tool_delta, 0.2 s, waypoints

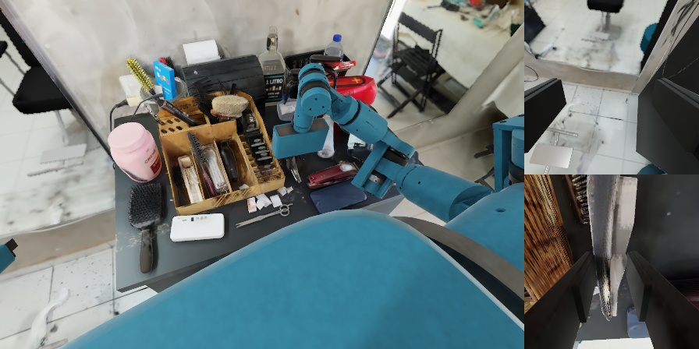R 110 602 477, 0 100 0, 97 0 26, 25. L -636 607 199, -37 64 67, 87 -1 49, 72. Base. Head -30 54. Camera 650, 2 81 59, 100 -2 0

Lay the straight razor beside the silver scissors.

R472502473500500517493 L500500500 B500500500
